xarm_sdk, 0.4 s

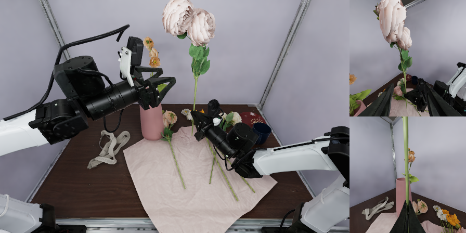R 310 -70 291, 74 62 25, 64 -76 -1, 2. L 229 27 475, 56 -82 12, -83 -56 -1, 58. Camera -157 0 667, 77 0 -64, 0 -100 1
right.set_servo_cartesian([310.5, -69.9, 291.2, -1.7, -75.8, -138.2])
right.set_gripper_position(21)
left.set_servo_cartesian([229.0, 27.2, 474.9, -3.8, -82.9, 128.2])
left.set_gripper_position(520)

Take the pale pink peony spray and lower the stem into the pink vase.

right.set_servo_cartesian([299.8, -75.6, 312.5, -0.4, -71.8, -138.5])
right.set_gripper_position(0)
left.set_servo_cartesian([227.5, 25.6, 472.7, -2.2, -83.5, 126.1])
